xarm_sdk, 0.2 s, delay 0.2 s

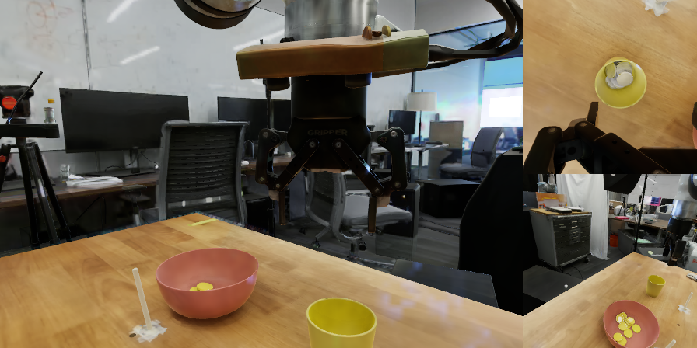R 539 -137 189, 1 1 -100, -51 86 0, 88. Camera 270 -352 296, 63 76 -14, 77 -64 -2
arm.set_servo_cartesian([538.7, -136.7, 188.9, 179.9, 0.6, -149.0])
arm.set_gripper_position(846)

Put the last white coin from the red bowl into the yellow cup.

arm.set_servo_cartesian([533.7, -135.3, 192.9, 180.2, 0.2, -149.2])
arm.set_gripper_position(849)
